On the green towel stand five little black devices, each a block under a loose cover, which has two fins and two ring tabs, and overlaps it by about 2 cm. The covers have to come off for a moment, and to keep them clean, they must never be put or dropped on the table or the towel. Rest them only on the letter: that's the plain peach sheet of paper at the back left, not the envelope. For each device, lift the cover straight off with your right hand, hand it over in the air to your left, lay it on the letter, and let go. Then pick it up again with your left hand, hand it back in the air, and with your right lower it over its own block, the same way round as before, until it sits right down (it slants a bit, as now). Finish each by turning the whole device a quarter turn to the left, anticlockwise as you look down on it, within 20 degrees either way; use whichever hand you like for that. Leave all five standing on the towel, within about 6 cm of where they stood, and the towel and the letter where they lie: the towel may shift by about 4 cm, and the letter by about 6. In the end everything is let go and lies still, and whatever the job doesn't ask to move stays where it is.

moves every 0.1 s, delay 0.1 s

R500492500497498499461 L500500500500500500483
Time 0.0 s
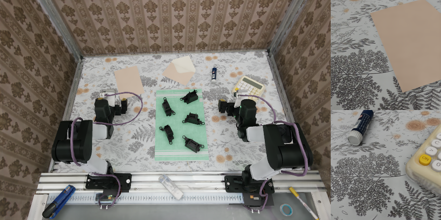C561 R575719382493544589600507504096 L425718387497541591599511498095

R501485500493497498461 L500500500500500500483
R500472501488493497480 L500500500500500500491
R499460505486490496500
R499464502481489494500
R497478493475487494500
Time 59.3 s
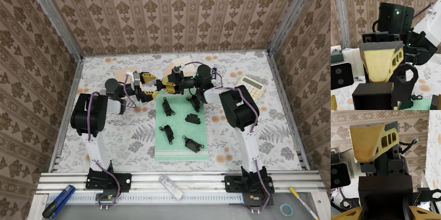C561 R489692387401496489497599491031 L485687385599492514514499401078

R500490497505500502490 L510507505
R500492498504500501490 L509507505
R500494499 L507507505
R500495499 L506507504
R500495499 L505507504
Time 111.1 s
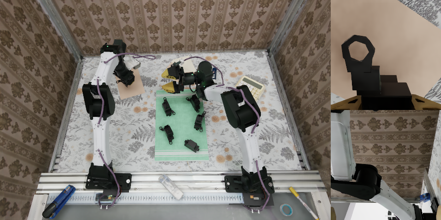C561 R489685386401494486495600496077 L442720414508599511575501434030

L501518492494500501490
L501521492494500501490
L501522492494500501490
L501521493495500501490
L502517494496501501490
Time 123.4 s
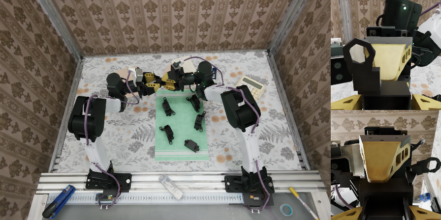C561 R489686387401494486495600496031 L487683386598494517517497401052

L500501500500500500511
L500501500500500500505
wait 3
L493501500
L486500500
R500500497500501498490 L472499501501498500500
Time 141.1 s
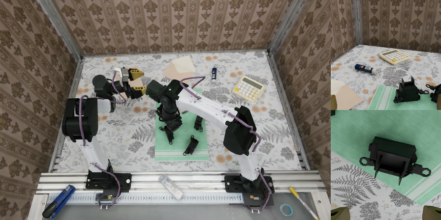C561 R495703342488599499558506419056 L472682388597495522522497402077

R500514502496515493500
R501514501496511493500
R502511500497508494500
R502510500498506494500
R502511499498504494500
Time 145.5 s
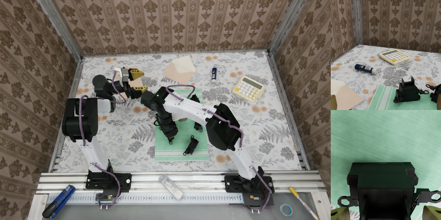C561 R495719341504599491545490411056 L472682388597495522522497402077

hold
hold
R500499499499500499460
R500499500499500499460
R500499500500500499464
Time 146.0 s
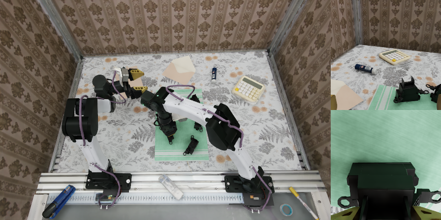C561 R495719341504599491545490411034 L472682388597495522522497402077

R500499500500500499470
R500499500500500499470
R500499500499500500470
R501499500499496500490
R501499500500493500490
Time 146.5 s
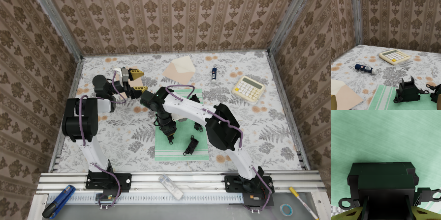C561 R495719341505599491545490411031 L472682388597495522522497402077

R501495500500493501490
R500491500501495501490
R500484500502497503490
R500478501503498504490
R500467501505499507490
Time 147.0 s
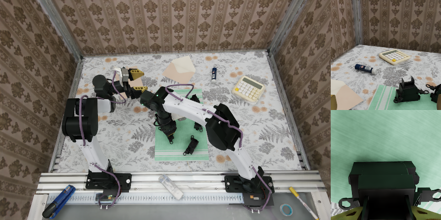C561 R494719341504600491550490414031 L472682388597495522522497402077

R500456501507499510490
R500442500509499513490
R501432500511499515490
R502444499509499513490
R503457500508498512490
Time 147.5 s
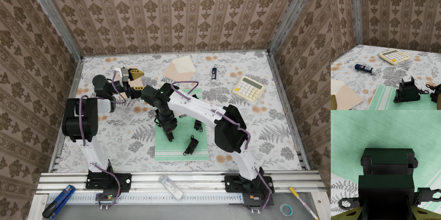C561 R494708342495600498550500414031 L472682388597495522522497402077

R503468501507497511490
R502472503509493515490
R500473506511490521490
R495471512514488526490
R489468519515487530490
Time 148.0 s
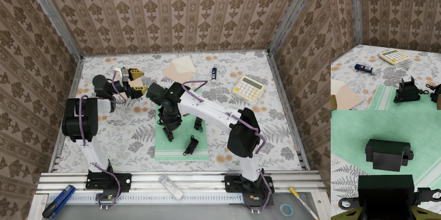C561 R497701340486599503556510418031 L472682388597495522522497402077

R485468527516487531490
R483470531516486532490
R483471533516485532490
R483471535517484533490
R482469536519484533490
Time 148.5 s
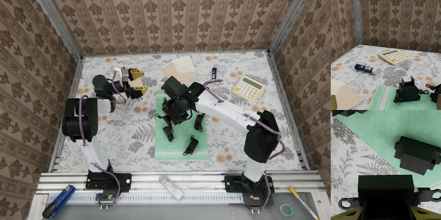C561 R497699348461592509560533427031 L472682388597495522522497402077

R481467535520483534490
R481465534521483534490
R481463534521482535490
R482462534522482535490 L500501500
R483462534523482535490 L500502500
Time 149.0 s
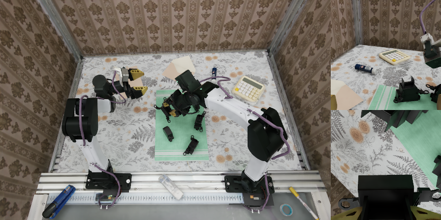C561 R495699360436576511556557440031 L472682388597495522522497402077

R484467533522482533490 L502504499500501499500
R485473532521482532490 L504507498
R486477531521482531490 L506508497501502499500
R489477529521482531490 L507507496501503499500
R490474527522481531490 L508507494502503499500
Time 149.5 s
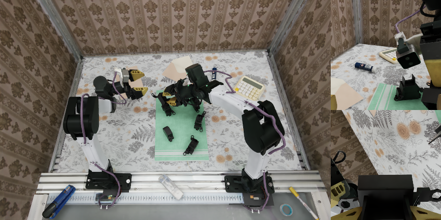C561 R492697373415551510542579457031 L472685388597494522522497402077

R492471526523481532490 L511508493502504499500
R494469523524482532490 L513506492502505499500
R495464520525482532490 L513506492502505498500
R497459515526482532490 L513504493500505498500
R498457510526482532490 L512501493499504498500
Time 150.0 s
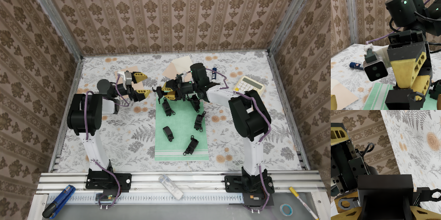C561 R489700383403524501523593471031 L475689387598493518518497402077

R501456505525484529490 L512497494500503499500
R504457499523486524490 L513496496501503499500
R506459495521490518490 L517497498503502499500
R508461493518493513490 L518497500504501499500
R508466494516495509490 L517498502504500499500
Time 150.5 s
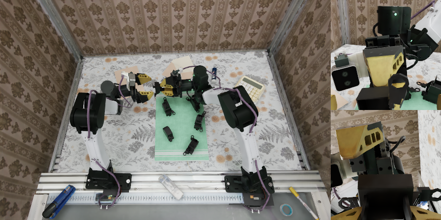C561 R487697387400500491501599483031 L480689385599492513513496401077

R508473496514496507490 L514498504503499499500
R508478498512497505490 L512499506502498499500
R508480498511498505490 L511500507501497499500
R507483499510499504490 L511501507500497499500
R505486498508499503490 L509502507500497499500
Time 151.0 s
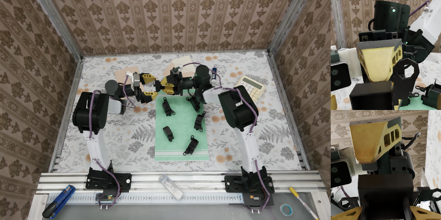C561 R488692386401496487497599489031 L484689384599491511511499401077

R502489498507499503490 L509502507
R500490498505500502490 L509501507
R500492499503500502490 L507501506
R500496500 L505500506
R500497500 L504501506
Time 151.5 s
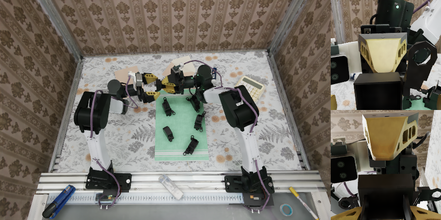C561 R489690385401494485495600495031 L487689385599491511511499401077

L503501506
L503500505
L503500505
L503500504
L502500503
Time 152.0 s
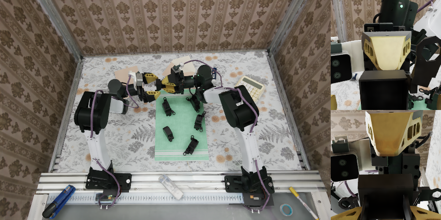C561 R489690385401494485495600496031 L487689386599491513512499401077

hold
hold
hold
hold
hold
L500500499500500500460
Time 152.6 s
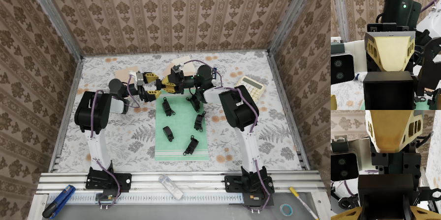C561 R489690385401494485495600496031 L487689386599491514514499401077

L500500499500500500460
L500500499500500500460
L500500499500500500461
L500500499500500500470
L500500499500500500470
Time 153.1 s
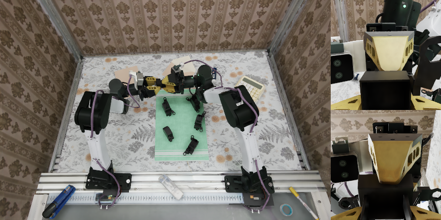C561 R489690386401494486494600496031 L487689386599491514514499401031

L500500499500500500470
R499500499500500499540
R499500499500500499540
R499500499500500499539
R500499499501500500510
R500498499501500500505
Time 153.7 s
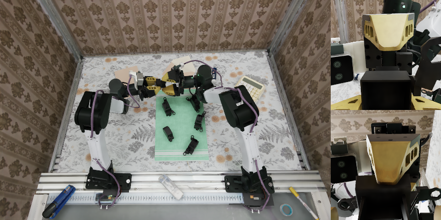C561 R489690386401494486495600495075 L487689386599491514514499401030

R500498499
R500498499
R500498499
R500498499 L493500499
R500498499 L486499499
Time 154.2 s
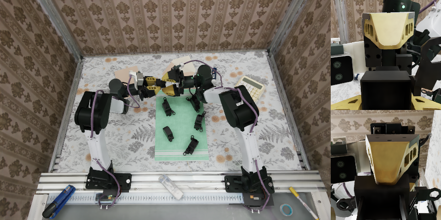C561 R489690386401494486495600495078 L487689386599491514514499401030

R501498499 L475499499499499503490
L466498497498499505490
L462498500495498512490
L464493502494499517490
R500502500 L468493505493499522490
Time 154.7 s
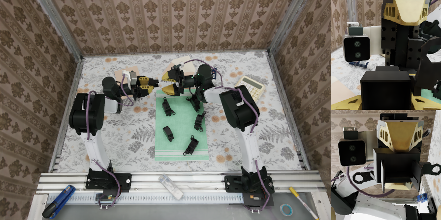C561 R489689386401494486495600496078 L478690389598498520520496402030

R500502500 L467499512490499525490
R500502500 L462507514485498528490
R500502500 L454507515482496531490
R500502500 L449505515482495534490
R500502500 L446507514480494536490
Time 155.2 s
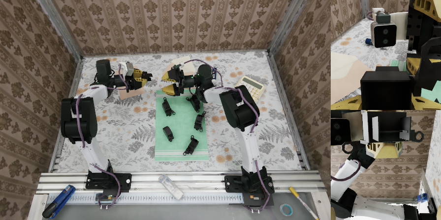C561 R489689386401494486495600496078 L470688398595518525526499403030

R500502500 L445519511476494537490
R500502500 L445528506473494537490
R500502500 L451535500473495535490
L461539494474496531490
R500502500 L472544489475496527490
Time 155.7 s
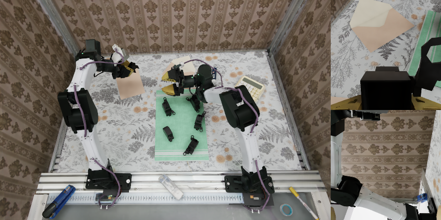C561 R489689386401494486495600496078 L454689411578554531536501407030

L475544494479494525490
L479542496482494524490
L484539498484493523490
L489537499486493523490
L491537498486491523490
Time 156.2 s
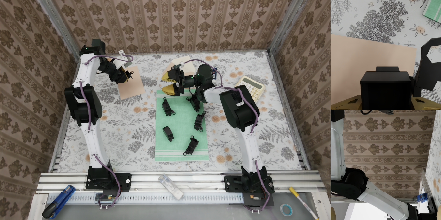C561 R489689386401494486495600496078 L443707411548586519543496410030

L493535497486490523490
L493531496487489522490
L494521496490490516490
L493517495491491513490
L493514495493492510490
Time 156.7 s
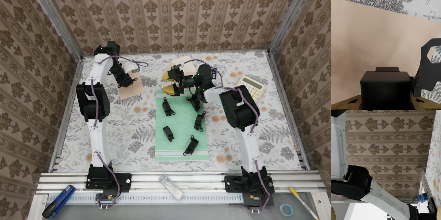C561 R489689386401494486495600496078 L442718411522597511549499413030

L495514496493493508490
L498514494494494505490
L500514495495495502490
L500513495496496500490
L500512495496496499490
